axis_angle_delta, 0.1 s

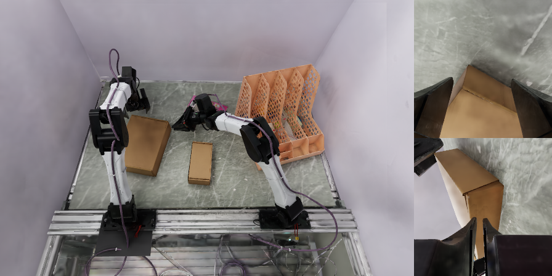R 416 150 60, 24 83 -50, -12 -49 -86, 11. L 492 342 61, 34 14 -93, 37 -93 -1, 84. Camera -186 43 943, 52 -4 -85, -1 -100 4

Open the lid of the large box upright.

right position: 0.3 0.8 -1.6; rotation: -0.23 0.94 -0.25 1.8; gripper: 1.0
left position: -0.2 -0.1 -0.2; rotation: -0.46 0.87 -0.15 0.4; gripper: 8.4
